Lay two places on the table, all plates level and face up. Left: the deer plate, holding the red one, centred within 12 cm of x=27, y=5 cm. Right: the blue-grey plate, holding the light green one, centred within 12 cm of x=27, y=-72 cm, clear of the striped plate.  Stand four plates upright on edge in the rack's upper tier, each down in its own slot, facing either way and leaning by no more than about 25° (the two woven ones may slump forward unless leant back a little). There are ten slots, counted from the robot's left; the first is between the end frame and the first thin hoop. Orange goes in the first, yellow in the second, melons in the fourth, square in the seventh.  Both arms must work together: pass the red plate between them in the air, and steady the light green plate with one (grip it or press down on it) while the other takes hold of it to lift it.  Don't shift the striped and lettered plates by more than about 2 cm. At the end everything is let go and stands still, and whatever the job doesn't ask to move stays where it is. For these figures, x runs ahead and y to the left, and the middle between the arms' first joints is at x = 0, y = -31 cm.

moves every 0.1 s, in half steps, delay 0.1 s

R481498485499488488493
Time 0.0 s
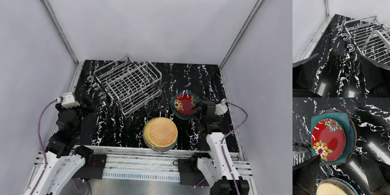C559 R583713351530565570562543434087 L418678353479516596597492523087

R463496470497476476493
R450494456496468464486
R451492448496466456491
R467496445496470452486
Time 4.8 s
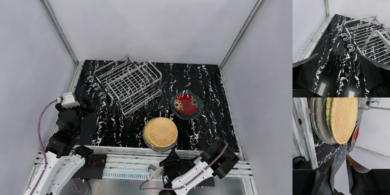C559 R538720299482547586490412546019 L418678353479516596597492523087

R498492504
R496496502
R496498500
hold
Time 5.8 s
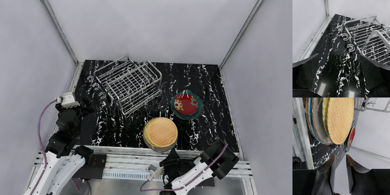C559 R538719300480544588488410542019 L418678353479516596597492523087

R481540525
R479534515
R477530511
R476526509
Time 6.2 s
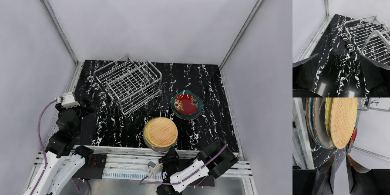C559 R537723304482544588488410542019 L418678353479516596597492523087

R480524511
R482522511
R484518507
R484516509
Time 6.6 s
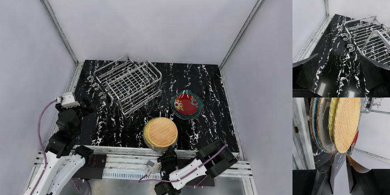C559 R536726306481544588488410542019 L418678353479516596597492523087

R484514511
R485514515
R486510511
R486506505
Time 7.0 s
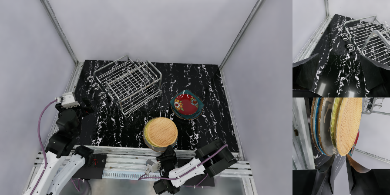C559 R535728307482544588487410542019 L418678353479516596597492523087

R486502501
R490502500
R492502500
R492502500
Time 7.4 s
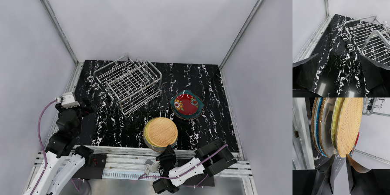C559 R534728308481544588486410542019 L418678353479516596597492523087

R492500500
R494500500
hold
hold
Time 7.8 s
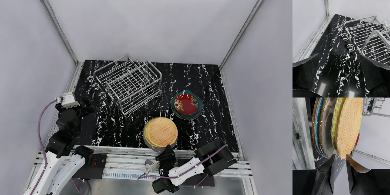C559 R534729308480544588487410542019 L418678353479516596597492523087

hold
hold
hold
hold
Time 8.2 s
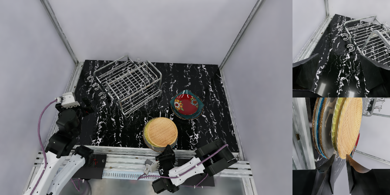C559 R533729308480544587488410543019 L418678353479516596597492523087

hold
R500502506
R501506512498502500500
R501506512
R497506514
R493506512
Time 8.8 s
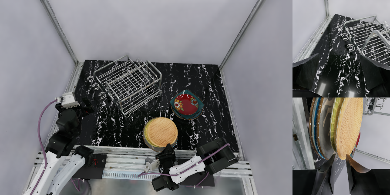C559 R534729309481545587489411543019 L418678353479516596597492523087

R493508512
R492508506
R492506500
R494506498
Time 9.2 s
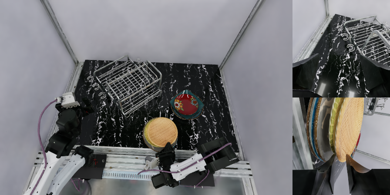C559 R534730311482545587488411544019 L418678353479516596597492523087

R496506498
R498506498500498498482
R498506498502498498482
R500506498502498498490
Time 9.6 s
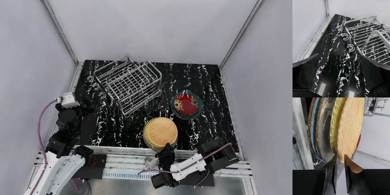C559 R533730311481545587489411543009 L418678353479516596597492523087

R500508498500500498494
R502508498500500498494
R502508498500500498494
R502506498
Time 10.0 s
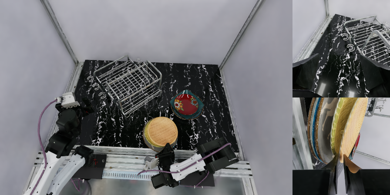C559 R533730311481544588488410543007 L418678353479516596597492523087

R502504500
hold
hold
hold
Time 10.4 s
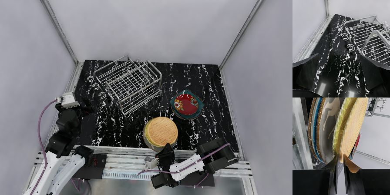C559 R533730312481544588487410542007 L418678353479516596597492523087

R502488494494500500494
R502474490490500498494
R503470480486500499494
R505466470482502497494
R504474468484500495494
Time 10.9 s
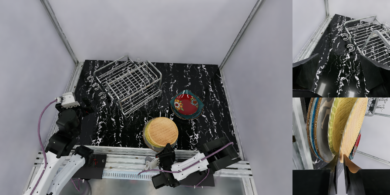C559 R534729310481547586488412546007 L418678353479516596597492523087

R509478472488500493494
R511482477492502494494
R509482480494502494494
R507488480492502496494
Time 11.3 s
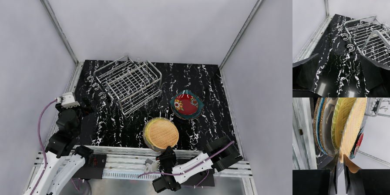C559 R534727306481552583486415550007 L418678353479516596597492523087

R505494482494502496494
R505500484494502496494
R503500486494502496515
R501500488494502498515
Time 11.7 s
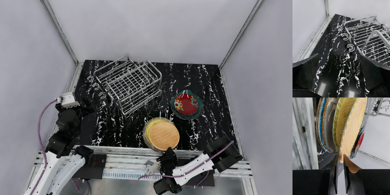C559 R535727305481553583486415551007 L418678353479516596597492523087

R502498490494504498514
R500496492496502496500
R500496492496502496500
R500496492496502496500
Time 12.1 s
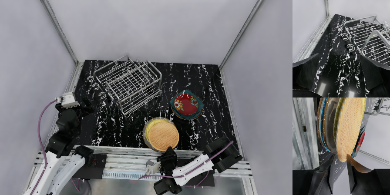C559 R535727304481553582487415552021 L418678353479516596597492523087

R500498492
R502498496
hold
hold
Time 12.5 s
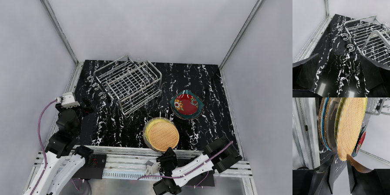C559 R535727303483555582486417553021 L418678353479516596597492523087

hold
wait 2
R494506506
R493510514
R491514520
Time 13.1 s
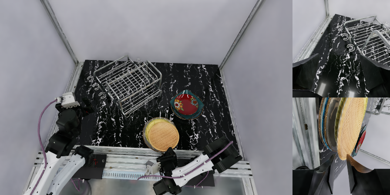C559 R535727303483555581486417554021 L418678353479516596597492523087

R491516524
R495514524
R495512522
R493510522502494502500
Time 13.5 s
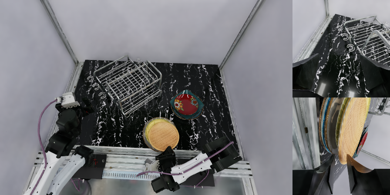C559 R534729306485557581486418555021 L418678353479516596597492523087

R493508524502494504500
R493504520504496504500
R493502514504496504492
R494502508504496504492
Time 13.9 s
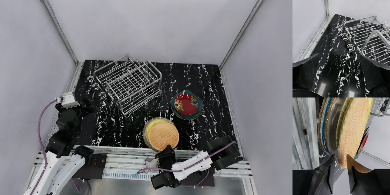C559 R534731308484558580485418556020 L418678353479516596597492523087

R498500510506496504481
R500500510506498502486
R500502508504498504492
R502510504498500504494
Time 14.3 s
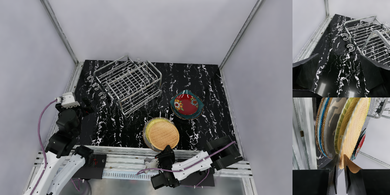C559 R533729308483555582484417553008 L418679353479516596597492523087

R502510504498500504494
R504510502498502504494
R502510500
R502508498494504502494
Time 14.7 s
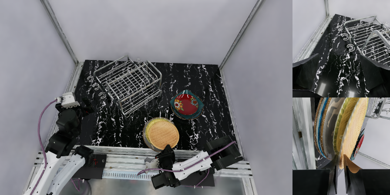C559 R533730309481553582484416551007 L418679353479516596597492523087

R502508498494504502494
R502508498494502500494
R504508496
R504508496
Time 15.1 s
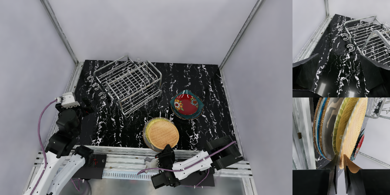C559 R533730309481553583485415551007 L418679353479516596597492523087

R504506496
R504506496
R502506496
R504506496
R502506496
R502506496
R502506496
R502492498
R502480498
R502466498
R502456498500502498494
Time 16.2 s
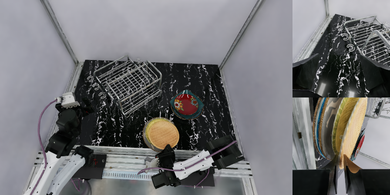C559 R533729309481554582486416552007 L418679353479517596597492523087

R500438500512500499494
R498424504524500503494
R498402508542500508494
R497380514559498511495
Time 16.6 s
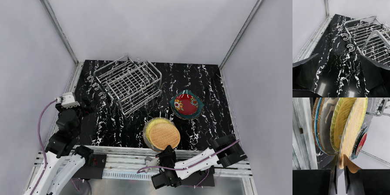C559 R534726307483558580488419557006 L418679353479517596597492523087

R493390520558496507495
R485402529554490505495
R477412531548484506495
R469418527544480504495
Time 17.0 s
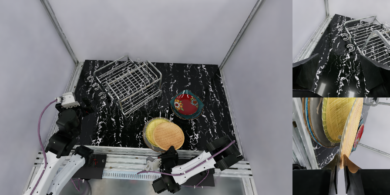C559 R538722306489553584493415552006 L418679353479517596597492523087

R465422526542478504495
R463424526542476504495
R463428524540476504495
R469438523538478502495
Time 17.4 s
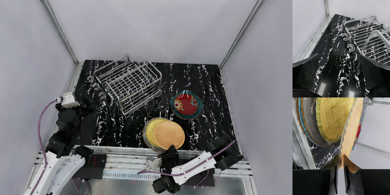C559 R537719306488550586493413549006 L418679353479517596597492523087

R473448521532482502495
R475456519528484505495
R477466515522486505495
R478472511518488505495
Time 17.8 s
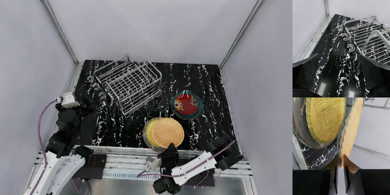C559 R536715308485543589490410542006 L418679353479517596597492523087

R480480509514492505495
R484484507510494506495
R490490504508496506495
R494496502504498504495
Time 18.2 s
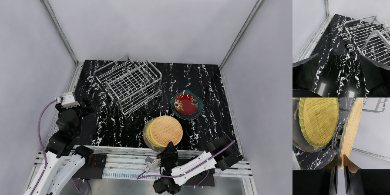C559 R534712308481537591489407536006 L418679353479517596597492523087

hold
hold
R502504500
R502504498
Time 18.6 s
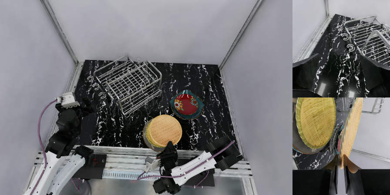C559 R534711309480535591489406534006 L418679353479517596597492523087

R502504500
R502504500
R502504500
R502504498
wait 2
R484472507489502515495
R467442516481502527495
R451414522472502541495
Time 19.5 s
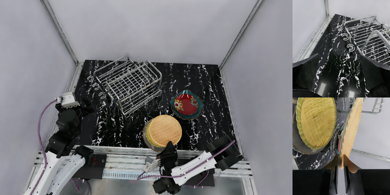C559 R533710309479536591492407535006 L418679353479517596597492523087

R443398525470500547495
R441404525472494543495
R439416521474490539495
R435424521472488541495
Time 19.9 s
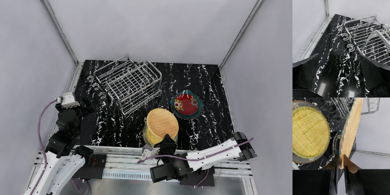C559 R528696315474541587518413546006 L418679353479517596597492523087

R429422521470488547495
R423418522471486553495
R421412524473484557495
R417406524473482563495
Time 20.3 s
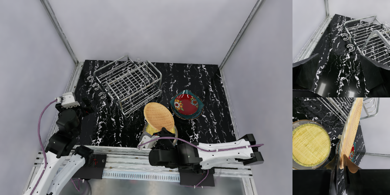C559 R523686320467546583534424555006 L418679353479517596597492523087

R413396526475480567495
R409386530475478571495
R405376533477474573495
R400368537479472573495
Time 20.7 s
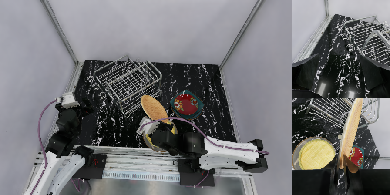C559 R518676327458546578551441563006 L418679353479517596597492523087

R394364537479470573495
R407392518487470559495
R405390521489470563495
R405384525487470567495
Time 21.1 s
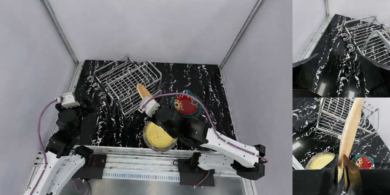C559 R511665336447544573561460568006 L418679353479517596597492523087

R396372543484470575495
R411382532491474566495
R409382528493470568495
R409392528491470568495
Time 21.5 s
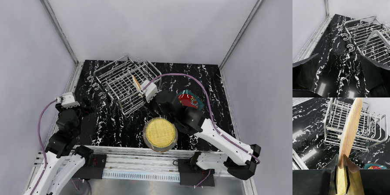C559 R504660345439542567566480572006 L418679353479517596597492523087

R400388545490468577495
R418396538497474566495
R419408532497472566495
R421408522501470564495
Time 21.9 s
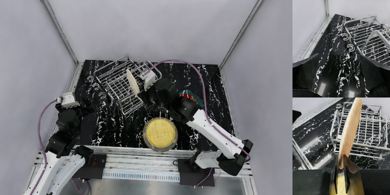C559 R496660354431538562567502574006 L418679353479517596597492523087

R423404524503472566495
R431414525505474560495
R441420519507476554495
R448424510510476548495
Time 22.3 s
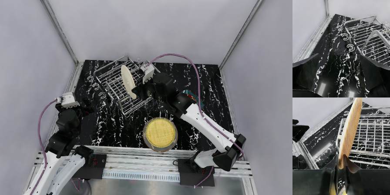C559 R489659360424531557564520574006 L418679353479517596597492523087

R454430504512476541495
R460434502514478537495
R462436500514478535495
R464438500516478533495
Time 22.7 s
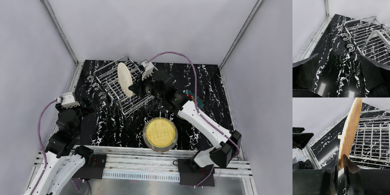C559 R486660363421526555561530574006 L418679353479517596597492523087

R466438500516480533495
R468438500517480531495
R474436493517480529495
R476432491519480525495
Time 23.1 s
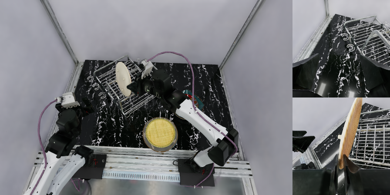C559 R484661365419524554559535573006 L418679353479517596597492523087

R479432487521482525495
R479430485523482523495
R479430485523482523495
R481432485523482521495
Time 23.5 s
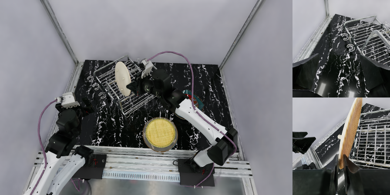C559 R483661366418522553558536573006 L418679353479517596597492523087

R483436487521484521495
R485442489519486519495
R490450492517490515495
R494458494515494511495
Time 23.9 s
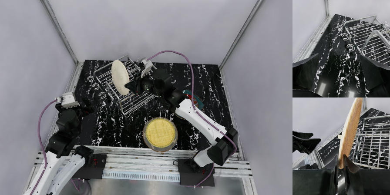C559 R481657365415516549552536578006 L418679353479517596597492523087

R498468498510498510495
R500476500508500506495
R502484500504500504495
R504492500
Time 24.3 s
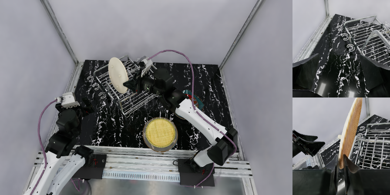C559 R480654364413510548548535581006 L418679353479517596597492523087

R504496500
R504496500
R504498498
R502498498
R502498498
R502498498
R502498498
hold
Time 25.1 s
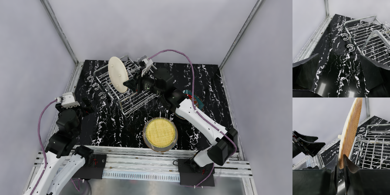C559 R480653364413510548548534581006 L418679353479517596597492523087

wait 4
R494512508
R489518517500502498495
R483526525
R479534531
R476542537502502500495
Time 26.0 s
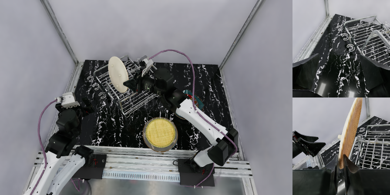C559 R480653364413509548548534581006 L418679353479517596597492523087

R474550539
R476558537
R481560531
R485562527
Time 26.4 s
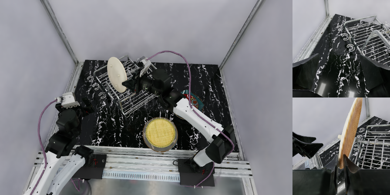C559 R478657367413509548548534581006 L418679353479517596597492523087

R487562525
R489560525
R491560524
R493560522
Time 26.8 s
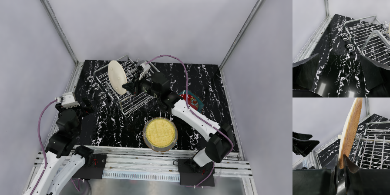C559 R478663368413509548548534581006 L418679353479517596597492523087

R493560520
R491560518
R491560516
R489560515
